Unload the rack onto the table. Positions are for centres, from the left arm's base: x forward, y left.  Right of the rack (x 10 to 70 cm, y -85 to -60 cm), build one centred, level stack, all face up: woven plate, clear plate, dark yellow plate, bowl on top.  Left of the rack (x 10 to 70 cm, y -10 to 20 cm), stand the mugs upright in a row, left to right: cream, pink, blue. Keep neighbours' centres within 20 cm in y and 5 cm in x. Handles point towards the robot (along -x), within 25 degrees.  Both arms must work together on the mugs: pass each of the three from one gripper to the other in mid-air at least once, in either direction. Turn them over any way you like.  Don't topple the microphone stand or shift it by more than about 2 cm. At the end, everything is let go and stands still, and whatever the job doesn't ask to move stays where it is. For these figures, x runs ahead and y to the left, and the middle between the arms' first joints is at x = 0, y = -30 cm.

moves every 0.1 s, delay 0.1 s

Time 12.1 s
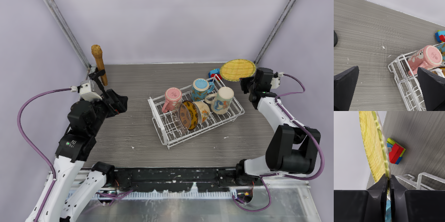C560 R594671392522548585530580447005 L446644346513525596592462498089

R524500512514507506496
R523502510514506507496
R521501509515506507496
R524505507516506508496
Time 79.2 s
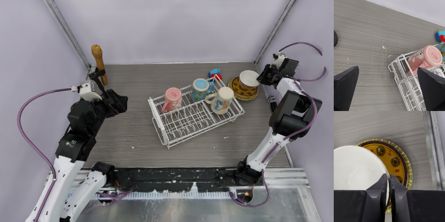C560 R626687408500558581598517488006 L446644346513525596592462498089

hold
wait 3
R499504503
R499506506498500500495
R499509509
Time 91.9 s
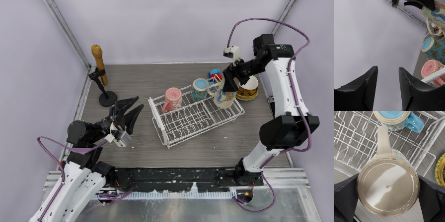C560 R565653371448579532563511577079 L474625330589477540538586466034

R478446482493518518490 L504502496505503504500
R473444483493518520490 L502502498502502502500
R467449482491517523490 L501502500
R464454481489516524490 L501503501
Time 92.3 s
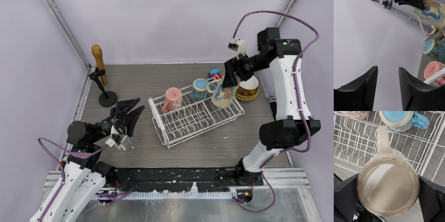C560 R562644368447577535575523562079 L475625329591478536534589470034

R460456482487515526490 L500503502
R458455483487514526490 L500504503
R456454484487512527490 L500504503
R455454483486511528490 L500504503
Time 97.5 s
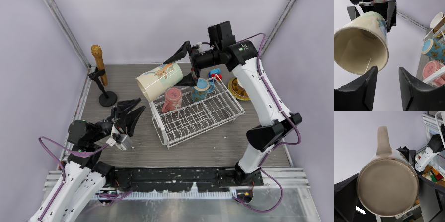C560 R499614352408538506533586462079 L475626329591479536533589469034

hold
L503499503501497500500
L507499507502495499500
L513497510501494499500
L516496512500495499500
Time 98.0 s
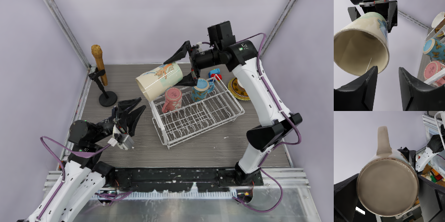C560 R499614352408539506534586462079 L477626330590478537534589470034

L512494512501495499500
L508490511502495499500
L506487508504496498500
L506485504504498497500
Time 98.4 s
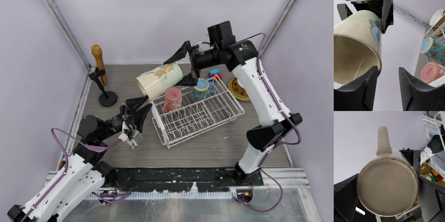C560 R499614352408539506534586462079 L481628333590481540533589468034

L507485503504499497500
L504486501504499497500
L505485500504499497500
L505485500504499497500
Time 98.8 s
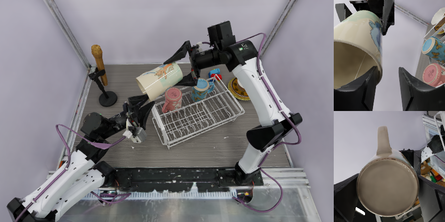C560 R499614353408539506534586462079 L484627335589481541534589469034

L507484500504500497500
L504485500504500497500
L501486498505500497500
L499486496505500497500
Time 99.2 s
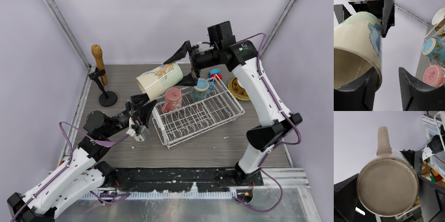C560 R499614353408539506534586462079 L486627336589481542534589469034

L499486495505500497500
L500487495504501497500
L500487495504501497500
L499488495504501498500
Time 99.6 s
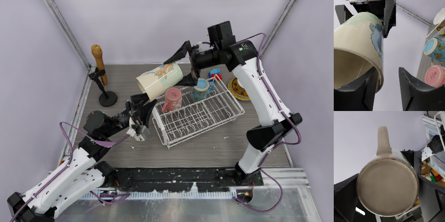C560 R499614353408539506534586462079 L486626336589480542534589470034

L499490496503501498500
L500493497502501499466
L501498499500501500466
L501500499500501500478
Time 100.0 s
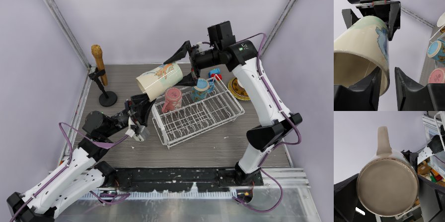C560 R499614353408539506534586462079 L486624336588478541535589472014

L501500499499501500495
L500500499499501500495
L501500499499500500495
hold
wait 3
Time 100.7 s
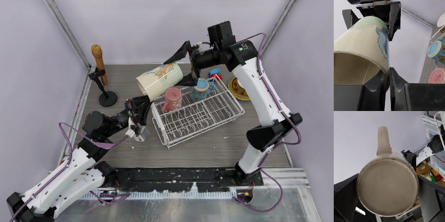C560 R499614352408539506534586462079 L486624336588478541535589472006

hold
R500500499501500500514
R500500500501500500511
R500500500501500500510
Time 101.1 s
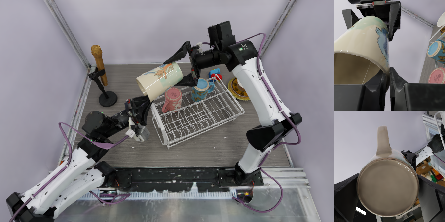C560 R499614352408538506533586462084 L486624336589478541535589471006

L499498500
L499497500
L499497500
L499498501
R507498500 L499498500
R514496500 L499498500
R527490498 L499497500
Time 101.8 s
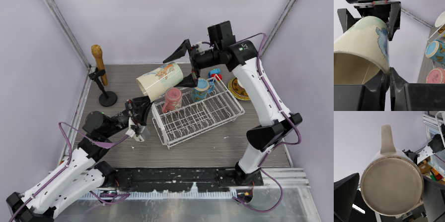C560 R499614352408538505533586462089 L486625335589479541535589470006

R540484497 L499498501
R538484497 L499497500
R532496499506498496500 L493496502499498499495
R523515502508495493500 L487494504497496498495
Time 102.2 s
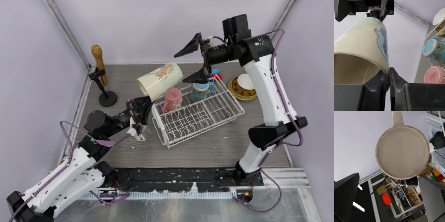C560 R509606352406535508530589465089 L486627336589482542534589468006

R514534507512491490500 L476491508492492496495
R507547515514490488500 L466487510489488494495
R502554518517489487500 L459484511486485493495
R500555519519488486500 L457482510485484492495
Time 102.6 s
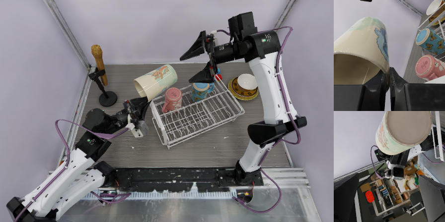C560 R513609351407536505535592483089 L481631339586489550535584459006

R500554518521488486500 L458485510484483493495
R500558519521487485500 L459492510482482494495
R500559518522487485500 L460498509481482495495
R499560517521486485500 L461501508480482495495
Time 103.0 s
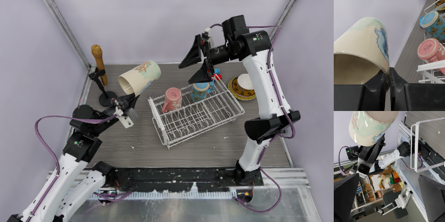C560 R513618355409540503541591509089 L469630342576496565546574451006

R500561517521485485500 L461503507480481496495
R500561518521484485500 L462502505481481496495
R500563519521484485500 L463503504482482497495
R500564518520483485500 L463505504482482497495
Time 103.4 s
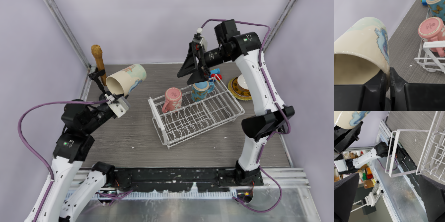C560 R512627358411546500543583536089 L457633343562511577557561445006

R501563516520483485500 L464507503481482497495
R501561517520482486500 L466510503481482498495
R502561518520482485500 L467511501481482498495
R502560519521482485500 L467510499481482498495
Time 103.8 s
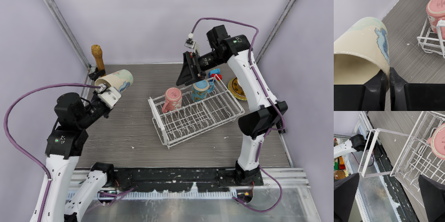C560 R511638361414552497540570559089 L447637344548528583568548445006

R504557520521482485500 L467510499481482498495
R505553520522483484500 L467511499482482498495
R506551520522483484500 L468511497482482498495
R506549520522483484500 L468512496482482497495
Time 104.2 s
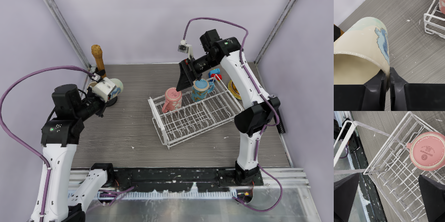C560 R510647366419558495533552579089 L437643344533548581578534448006

R506548519522483484500 L469513496481482497495
R507549518521482484500 L469515496481482497495
R507551517520482484500 L469517495481482497495
R507551517520481483500 L469518494480482497495
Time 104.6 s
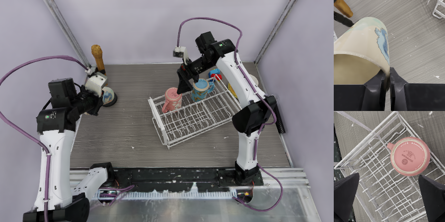C560 R510653370424564497521529593089 L428647343521563574587522457006

R506551517518481483500 L469519493480481498495
R505549516518482484500 L470519493480481498495
R505546513513485485500 L470522493480481498495
R506542510510488486500 L469524491479480497495
